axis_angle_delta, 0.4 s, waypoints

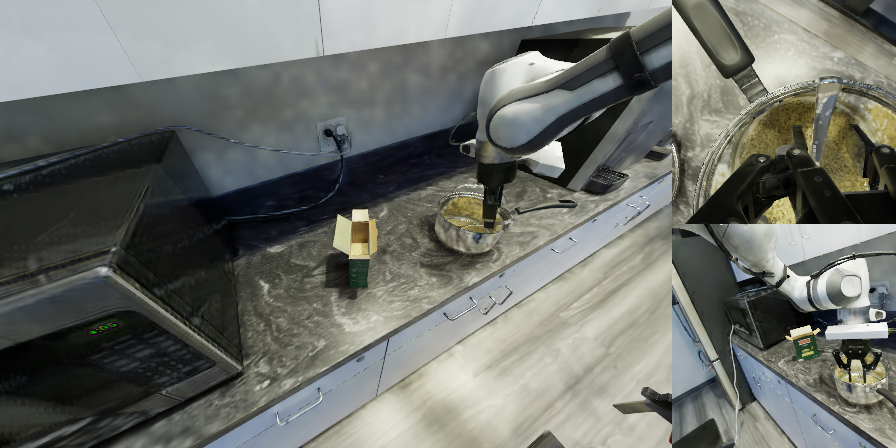R 605 -91 88, -24 -10 -96, -47 88 3, 36. Camera 405 431 484, 68 -29 -67, -46 -88 -8

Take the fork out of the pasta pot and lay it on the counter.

position: 0.2 -0.2 -1.0; rotation: -0.32 -0.68 -0.66 2.3; gripper: 3.6
